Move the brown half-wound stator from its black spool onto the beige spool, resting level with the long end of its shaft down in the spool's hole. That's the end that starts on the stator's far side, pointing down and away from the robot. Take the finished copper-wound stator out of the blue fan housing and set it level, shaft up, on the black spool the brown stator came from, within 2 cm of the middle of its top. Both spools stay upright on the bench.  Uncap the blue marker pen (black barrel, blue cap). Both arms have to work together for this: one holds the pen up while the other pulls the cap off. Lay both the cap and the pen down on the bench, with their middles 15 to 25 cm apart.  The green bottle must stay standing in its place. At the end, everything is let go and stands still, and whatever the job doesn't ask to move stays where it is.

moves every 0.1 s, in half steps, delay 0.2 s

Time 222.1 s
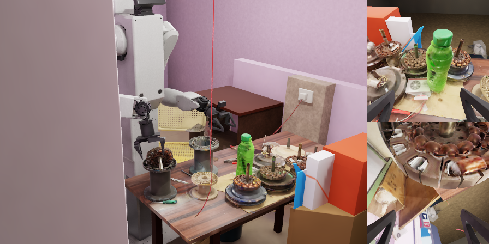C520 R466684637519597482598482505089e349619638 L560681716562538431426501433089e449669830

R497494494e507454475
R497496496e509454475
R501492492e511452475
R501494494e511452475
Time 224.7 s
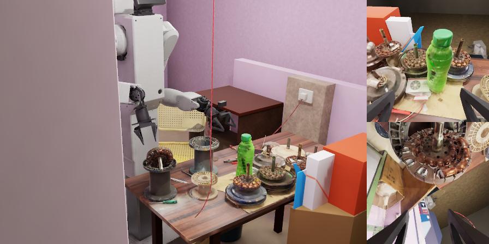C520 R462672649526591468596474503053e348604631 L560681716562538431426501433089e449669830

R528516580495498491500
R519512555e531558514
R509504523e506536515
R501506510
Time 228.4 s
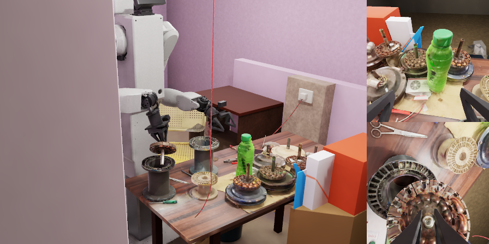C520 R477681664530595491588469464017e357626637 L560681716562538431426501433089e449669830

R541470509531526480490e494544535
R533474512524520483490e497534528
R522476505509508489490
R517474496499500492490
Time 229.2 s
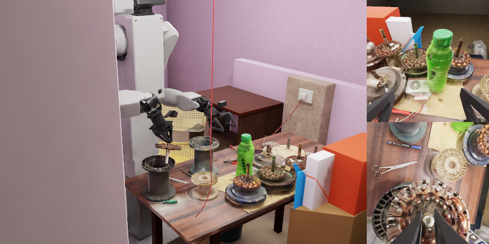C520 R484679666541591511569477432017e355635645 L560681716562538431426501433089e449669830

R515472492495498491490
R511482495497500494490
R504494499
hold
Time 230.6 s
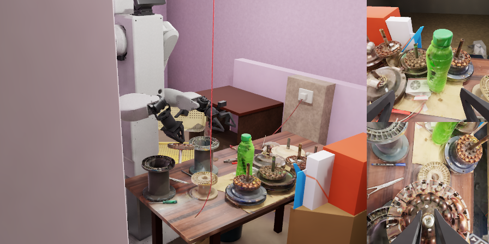C520 R501677661552584515557479421017e365645650 L560681716562538431426501433089e449669830

R640586511555530481490e607604610
R605580515542522483490e582578589
R572572521530514488490e556554567
R539544527519504494490e530528538
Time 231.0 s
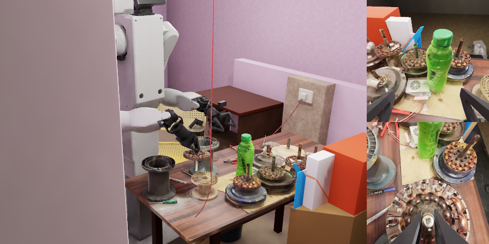C520 R518687658561576522542492410017e378659660 L560681716562538431426501433089e449669830

R512508530512494498490
R507482527509492495490
R508484519505494495490
R508486517505494495490
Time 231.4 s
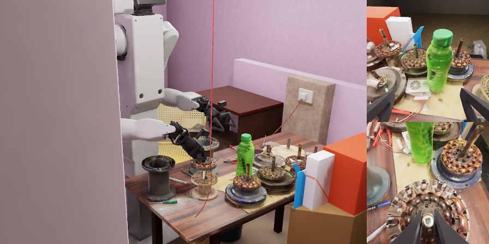C520 R524697659564573524536499407017e383664668 L560681716562538431426501433089e449669830

R507484521507494495490
R506486517504496497490
R505490511
R505494507
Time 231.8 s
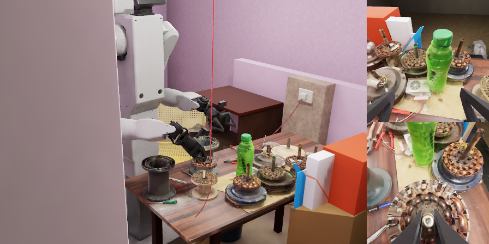C520 R525696660565571525537499407017e383664668 L560681716562538431426501433089e449669830

R503498504
R501500504
hold
hold
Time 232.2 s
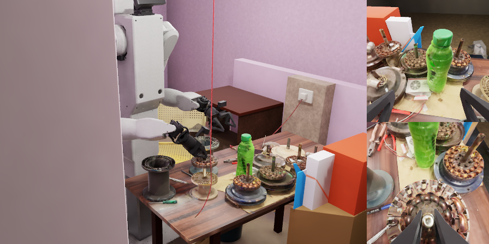C520 R525695661566571526538499407017e384664668 L560681716562538431426501433089e449669830

hold
R499510496
R499520494
R497532494
R496540498
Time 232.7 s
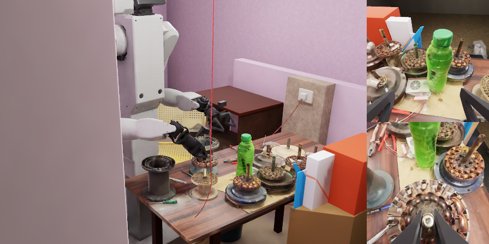C520 R526695661566570527538499408017e384665668 L560681716562538431426501433089e449669830

R496546501
R498548504
R500556502
R500562500
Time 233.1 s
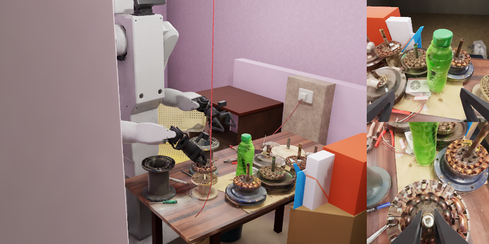C520 R525702660566570527538500408017e384665669 L560681716562538431426501433089e449669830

R498552500
R496538501
R498526502
R498520500
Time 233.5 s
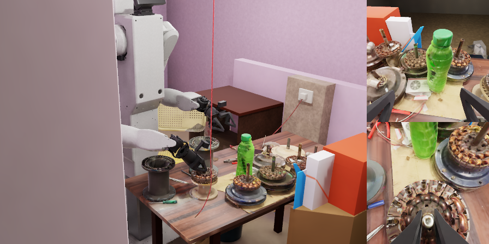C520 R525712660565571527538500407017e384667672 L560681716562538431426501433089e449669830

R496518500
R490522499
R490522499
R490520499
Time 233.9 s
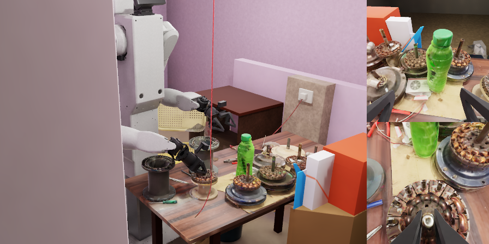C520 R525714660566570527539500408017e384667672 L560681716562538431426501433089e449669830

R490520499
R488520499
R488520499
R490520499
R490520499
R490518499
R490516499
R492516499
R492514499
R492512499
R494510499
R496508498
R496504498
R496504498
R498504498
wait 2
R498502498
hold
R500502498500500500520 L492500499499510496460
R500502498500500500520 L482500498497520490460
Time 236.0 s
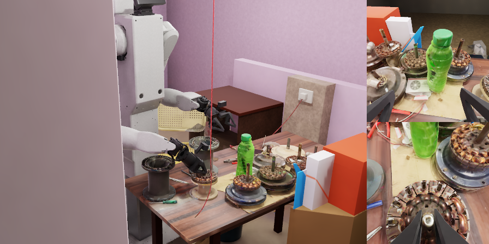C520 R525714660567569528538500408017e384667673 L560681716562538431426501433089e449669831

R498500500500500500518 L470502498498534482460
R499496510 L471510503502530484472
R499498508 L468514502502536482487
R501498504 L474508501500530484500
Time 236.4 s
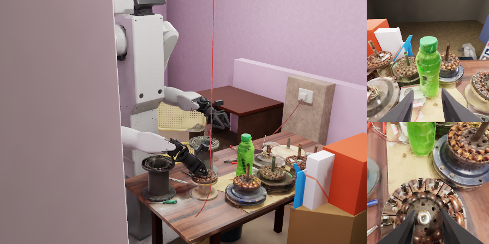C520 R525715659567570525538497407035e384667673 L556679714553530421416505445033e453667837

R486484496 L464508500498540480500
R486484496 L470508500498534482500
R477478491 L462512501499544478500
R483490490 L470508500500534482500
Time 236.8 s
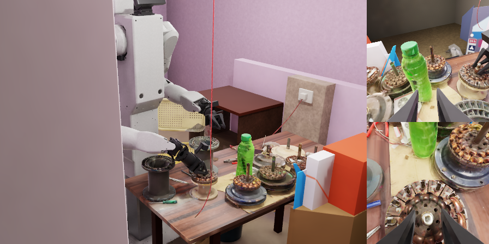C520 R525714660567569526538498408035e384667673 L550679714539523411408514463025e461664847

R465470488 L458510497499544478500
R473472493 L470506498498534482500
R459460489 L460512499499548476500
R463470489494492499500 L452508494502556466500
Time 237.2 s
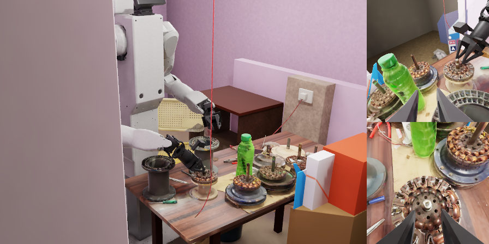C520 R521709658567569527538498408035e379665671 L541681713512516402404528493025e474659856

R476480497494492497500 L468506496505544472500
R485486494491490495500 L470506498510544467500
R485482504476470485500 L456508497513556457500
R482472512463452475500 L438514492516568450500
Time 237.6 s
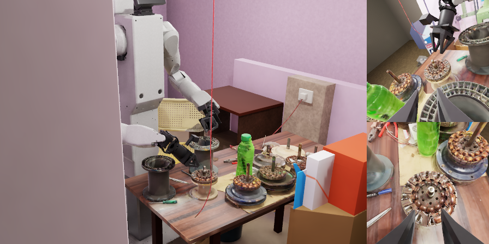C520 R515703657567569528542496409035e372662667 L532683712483519403414545524025e490655859

R477468507457446474500 L450508494517566448500
R477466503455446472500 L461504491514560451500
R488476499472468482500 L479494491508538469500
R487480506474468485500 L477496491505534472500
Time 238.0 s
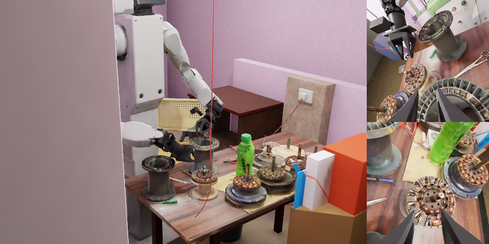C520 R512700661568566533563471428035e368657662 L519687712455538419446560559025e507652857

R486476514463454477500 L466510498510542469500
R481470524457444473500 L454514494512542467500
R478466511455444472500 L466502486508532467500
R483464508455446470500 L453514486513532457500
